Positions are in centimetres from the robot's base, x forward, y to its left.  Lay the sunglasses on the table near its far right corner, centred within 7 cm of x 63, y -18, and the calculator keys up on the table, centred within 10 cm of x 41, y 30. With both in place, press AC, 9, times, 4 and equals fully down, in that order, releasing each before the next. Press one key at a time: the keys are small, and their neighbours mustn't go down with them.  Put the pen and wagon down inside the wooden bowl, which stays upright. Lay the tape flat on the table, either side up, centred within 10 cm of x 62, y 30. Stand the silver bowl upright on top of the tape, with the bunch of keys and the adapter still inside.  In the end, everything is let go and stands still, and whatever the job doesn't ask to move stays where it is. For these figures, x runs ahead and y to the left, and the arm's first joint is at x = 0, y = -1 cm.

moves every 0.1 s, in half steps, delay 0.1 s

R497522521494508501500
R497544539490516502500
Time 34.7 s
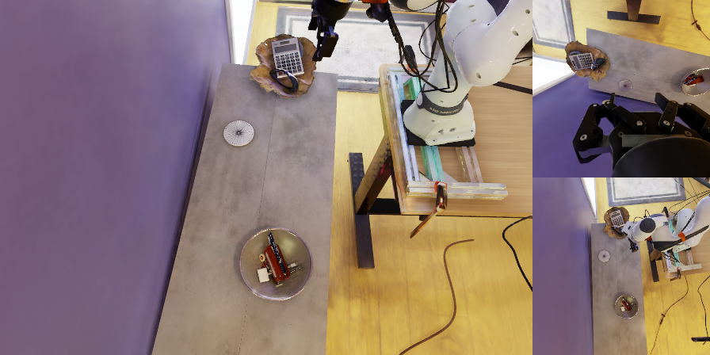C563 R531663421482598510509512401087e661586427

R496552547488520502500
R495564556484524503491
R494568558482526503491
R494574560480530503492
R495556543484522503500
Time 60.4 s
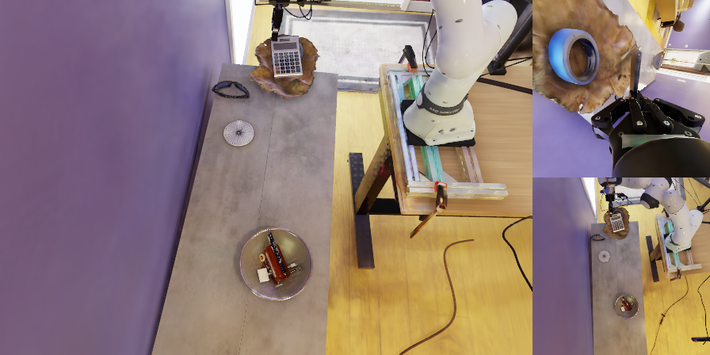C563 R509731501489556418508418443010e580626481

R505480414497504507491
R502482404497504507491
R499484423499504506491
R498484419499504506491
R498484417499506508491
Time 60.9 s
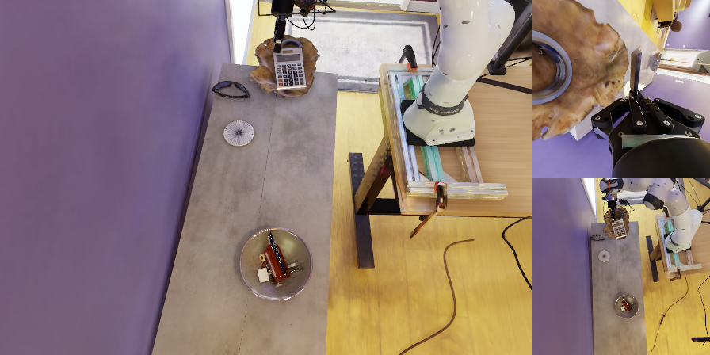C563 R511730485489555417507417444010e581616474

R499484409497506509491
R498486427499504508491
R497486423499504506491
R495488422499504506491
R493488412499506506491
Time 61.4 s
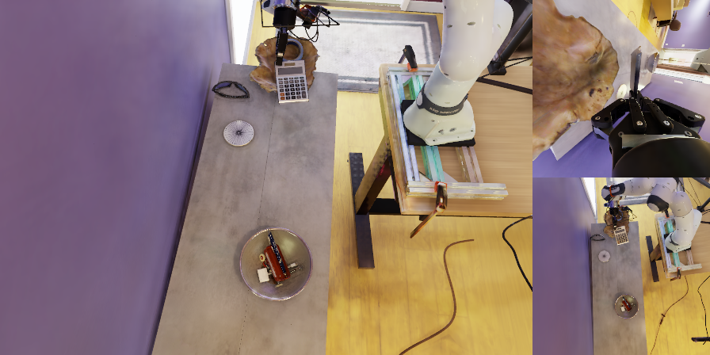C563 R513729470488554417507417445010e583609467

R492488428499504508491
R493488426501504508491
R493486424501504508491
R492486416499506506491
R490486431499504506491
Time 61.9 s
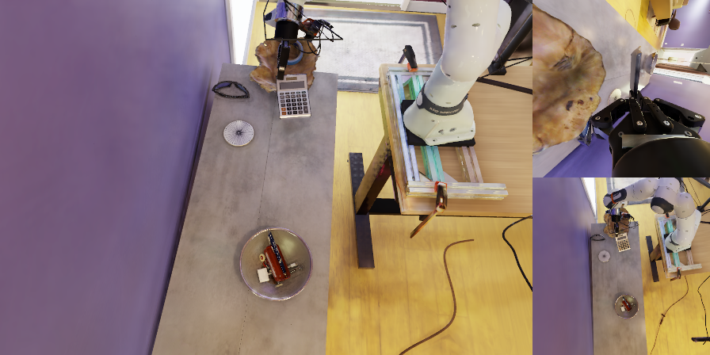C563 R514729455488553416506416446010e584604462

R490486429499504506491
R489486425501504508491
R488486417499506508491
R488486433501504508491
R488486429501504506491
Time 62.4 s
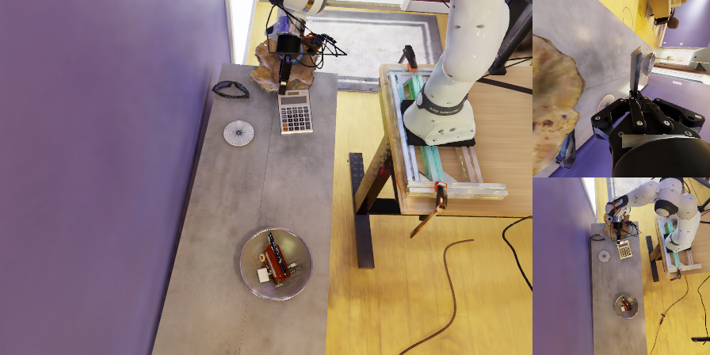C563 R515729439488552416506416447010e586600456

R487486427499504506491
R486486417499506506491
R485488434499506508491
R484490430499504508491
R483490426499504508491
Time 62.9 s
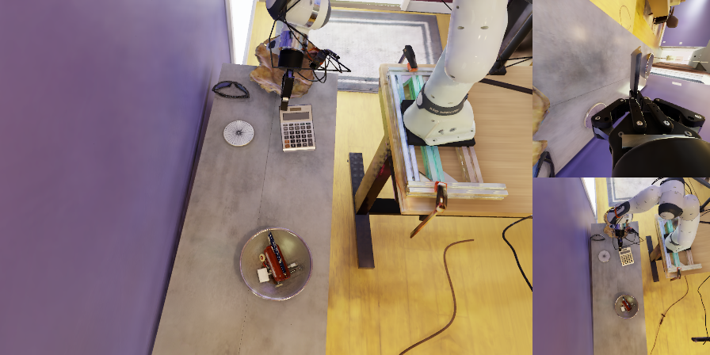C563 R516730425487552415505415447010e587597451

R484490418499504506491
R482490432499504506491
R482494430499504506491
R481498426499504508491
R480502418499506508491
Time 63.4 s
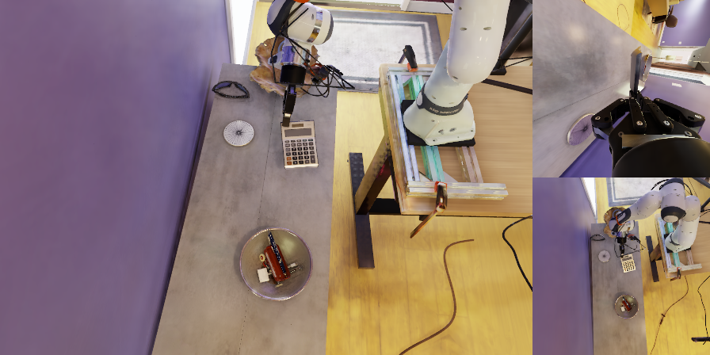C563 R518731410487551415505415448010e587596446

R480500432499504506491
R481514434499504506491
R477526437499504506491
R474542431497504507491
R472538446497504507491
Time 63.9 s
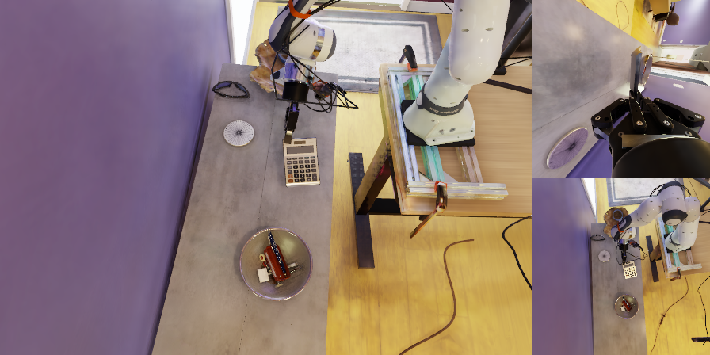C563 R519734397486552416505415447010e585596442

R472548442497502507491
R469556440497504507491
R465560437495504507491
R461562430495504505491
R458558430495502505491
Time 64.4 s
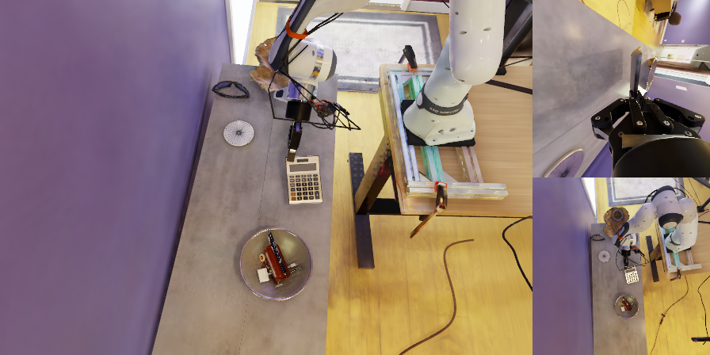C563 R522743387486552416504415447010e579600440

R455550437495504507491
R452534456495504507491
R451528472495504507491
R451524484497504507491
R450520490497504507491
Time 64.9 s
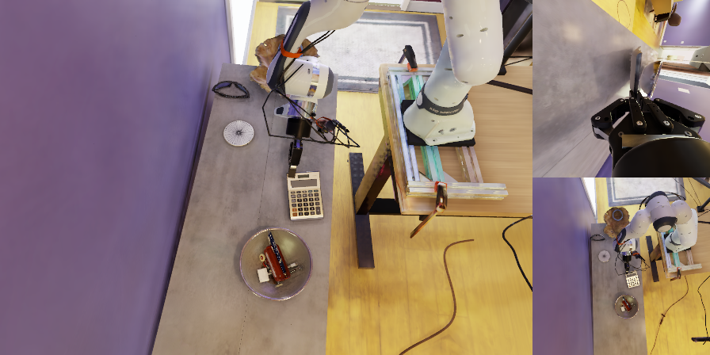C563 R523751379487552415505415447010e573607439

R452516490497504507491
R454520490495504507491
R456522489495504507491
R456524489495506507491
R456526491495504507514
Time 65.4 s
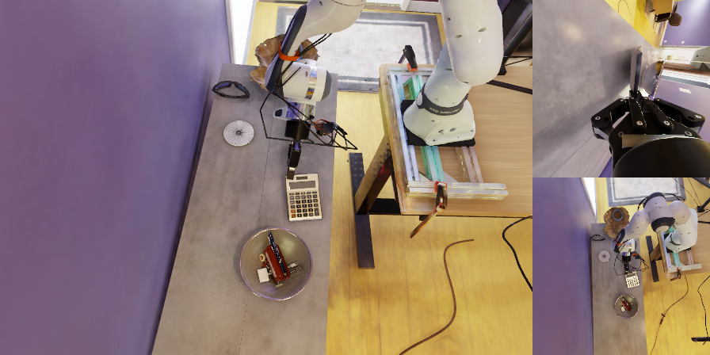C563 R522754379486552415504415447010e571609440

R459530495497504507508
R459528497497504507508
R459530497497504507505
R457528499497504507505
R455522500497506507500
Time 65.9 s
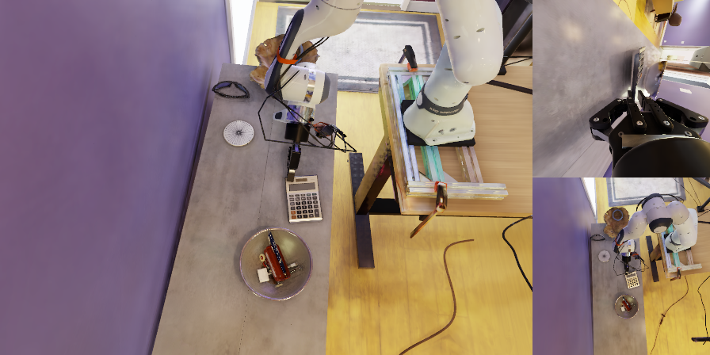C563 R522757378487551415505415448020e569611440

R455516500497506507500
R455510498497506507500
R457508497497504507500
R457506497497504507500
R457506497497504507500
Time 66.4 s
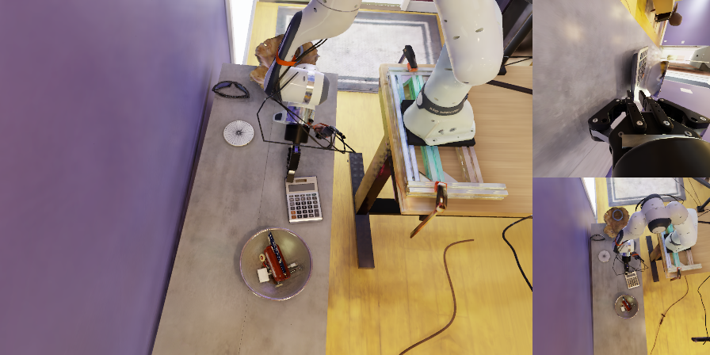C563 R521758379486551415505415448023e567613441

R463506496497504507500
R475506496
R489504496
R497502496
hold
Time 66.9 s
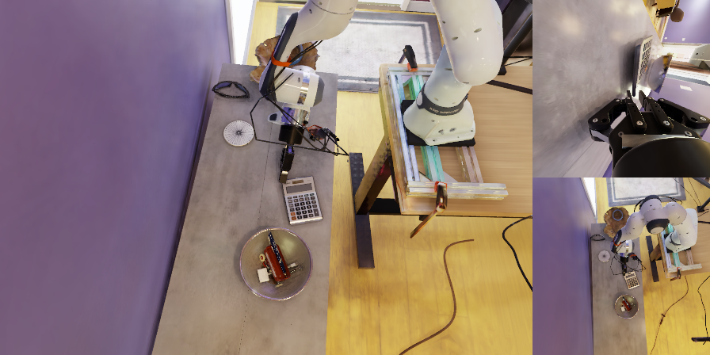C563 R516760379483550415506415448023e566615441

R504494497
R502494500
R502494500
R502494500
R502494500
R502494500
R502494500
R502494502
R500492524
R496488549
R496466560510492498500
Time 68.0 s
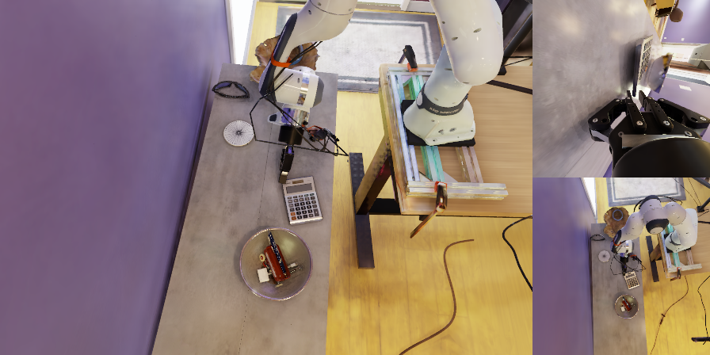C563 R516760379483550415506414449023e566615441

R498444561520484497500
R505432528529478491500
R513426494536476486500
R525446459543476476495
R534466435545476468495
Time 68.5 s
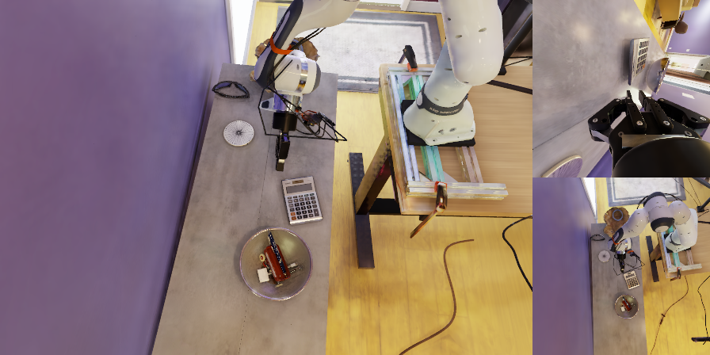C563 R514751385493558419511420441022e571608439

R537486423545480464491
R535500419544482462495
R518508450534490474500
R508510452532492474500
R504512451534490472500
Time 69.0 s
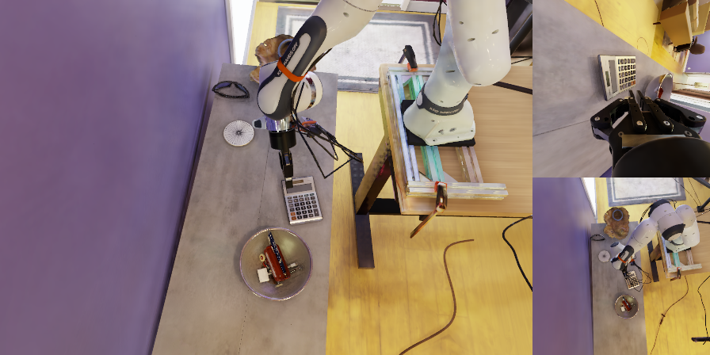C563 R521747368517574435506433426012e576602425

R498512466527494477500
R498512454527492477492
R500516453524492476492
R500520455524492476493
R494520466521494480500
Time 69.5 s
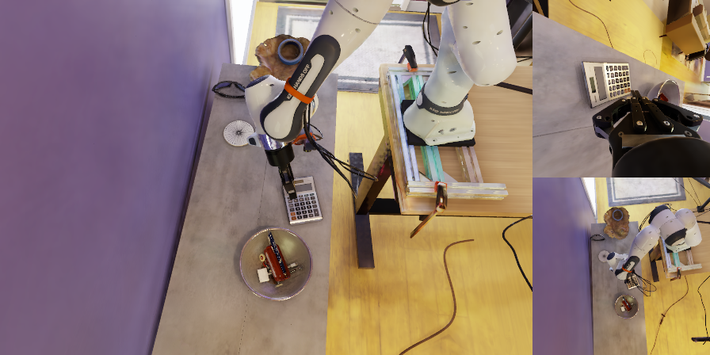C563 R524746359532579448503444417004e576603417

R493522473519496482500
R492520479518496485500
R491520481516496487490
R491518483514498487496
R491518485514498489497
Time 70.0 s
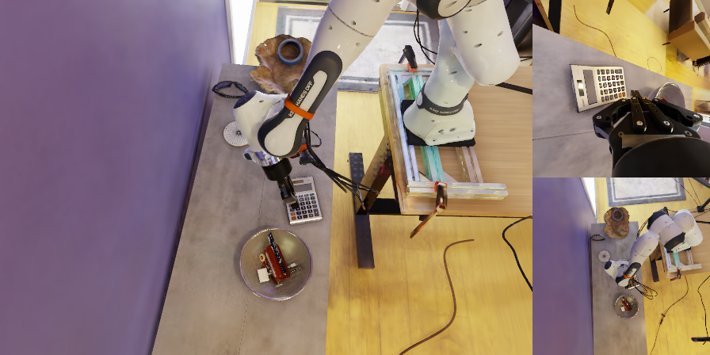C563 R526746352541580455502450413002e574607413

R492518487514498489500
R492518487514498489500
R492516487514498489500
R491518493513498494500
R488518500510498496500
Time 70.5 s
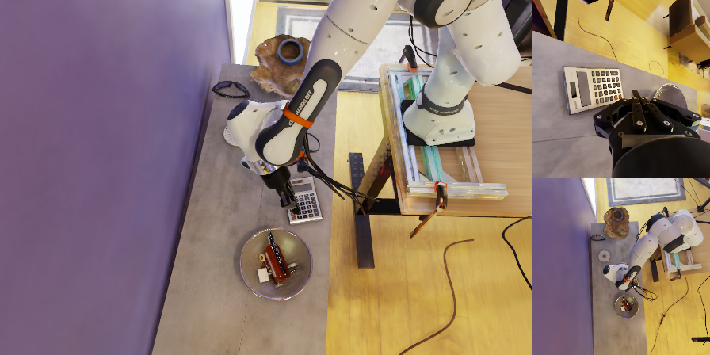C563 R526746348546579460501454411001e573609410

R489518504510500496500
R489516508508500497500
R489516508508500497500
R489516508508500499500
R491514506506500499500
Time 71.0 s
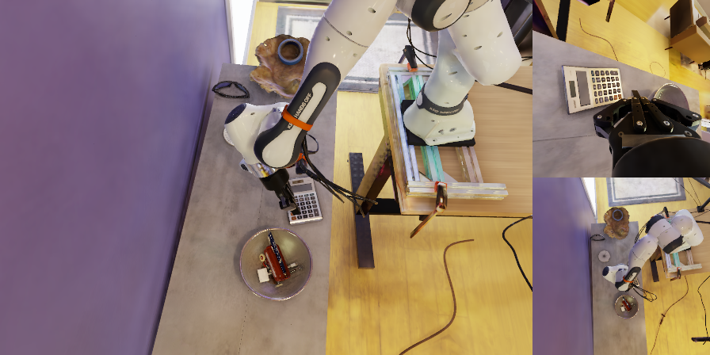C563 R526747348547579461501455411001e572610409

R494510501
R498506498
hold
hold
R500496502
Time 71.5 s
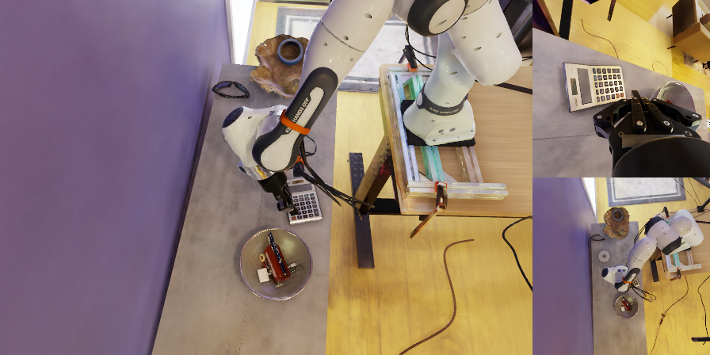C563 R525749348548580463501457410001e571612408

R500496502
R502496502
R502496502
R502496502
R502496502
R502496502
R507510503
R511524502
R511524502
R513532502
R511536502
R510538500
R506536501
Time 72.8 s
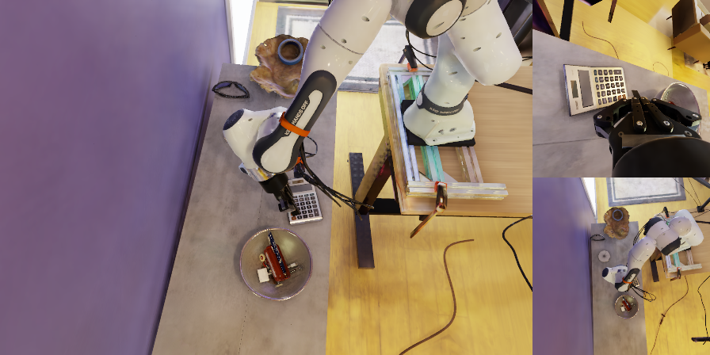C563 R526751349549579464500458409001e570613408

R504534499
R502534498
R501530496
R499528494
R499526494
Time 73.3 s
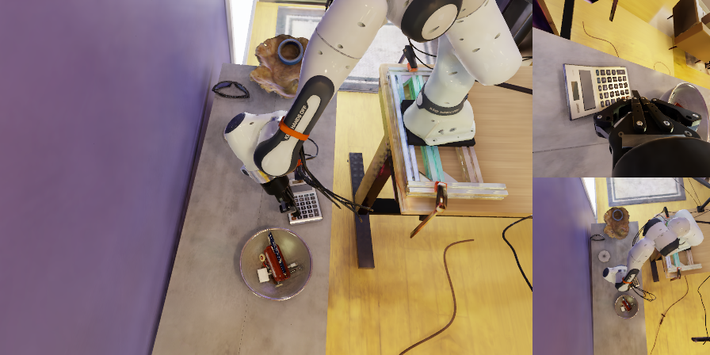C563 R527755350549579464500459409001e569615408

R499522492
R497520492
R497516492
R496516490
R496514490
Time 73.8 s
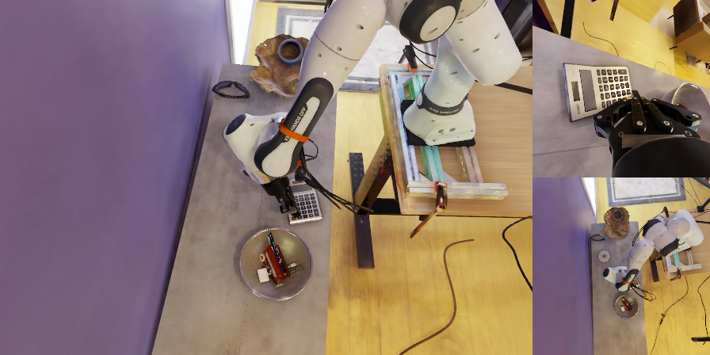C563 R528756350549579464500459409001e568616407

R496514490
R499512492
R501508494
R501504496
hold
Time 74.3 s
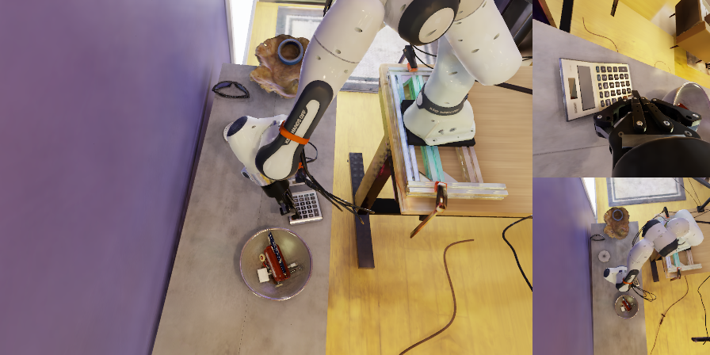C563 R527758349548580464502458409001e568616407

hold
R500496500
R500496502
R500496502
R500496502
R500496502
R500496502
R500496502
R502502502
R502508502
R502516502
R502522500
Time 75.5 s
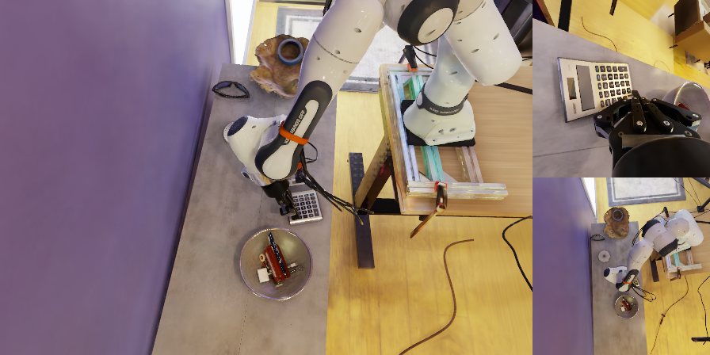C563 R527759349547580463501457410001e568617407

R500526498
R500528498
R500524498
R497520496
R497520496
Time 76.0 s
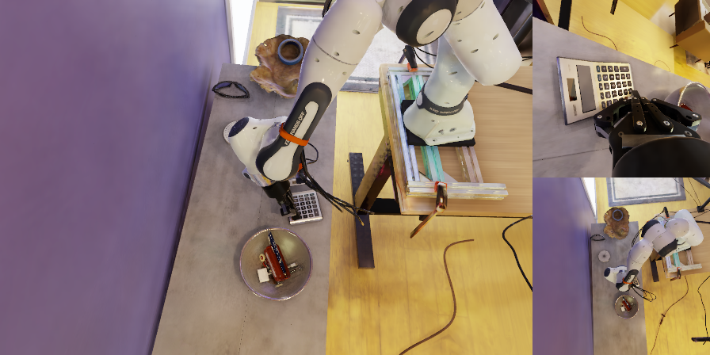C563 R528760349547580463501457410000e567617407

R497520496
R497502496
R497484496
R497472496
R498462498
R503464506
R510470512
R532476535
R547482549
